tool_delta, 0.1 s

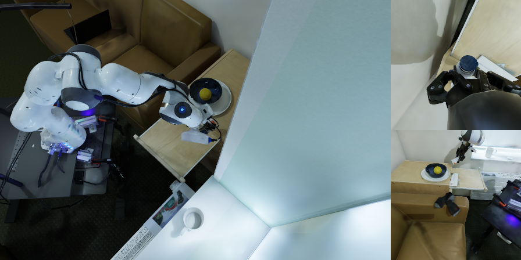R 65 1155 607, 33 91 24, -91 25 33, 49. Camera 1434, 0 89 46, 100 0 0

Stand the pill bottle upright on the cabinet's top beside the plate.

R489488505498518479459
